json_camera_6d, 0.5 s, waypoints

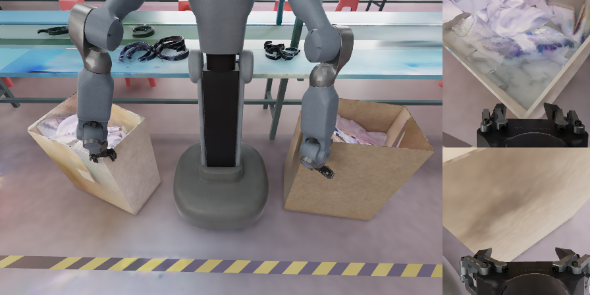R 455 117 1084, 38 36 85, 73 45 -52, 102. L -543 66 1073, -28 41 87, 94 -6 33, 62. Camera 554, 0 -71 -71
{"right": {"position": [0.455, 0.117, 1.084], "rotation": [0.573, -0.815, 0.088, 0.725, 0.455, -0.517], "gripper": 0.102}, "left": {"position": [-0.543, 0.066, 1.073], "rotation": [-0.193, -0.908, 0.373, 0.940, -0.062, 0.334], "gripper": 0.062}}

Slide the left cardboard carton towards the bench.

{"right": {"position": [0.487, 0.121, 1.085], "rotation": [0.464, -0.865, 0.191, 0.797, 0.314, -0.516], "gripper": 0.103}, "left": {"position": [-0.552, 0.032, 1.093], "rotation": [-0.201, -0.926, 0.319, 0.939, -0.089, 0.332], "gripper": 0.060}}
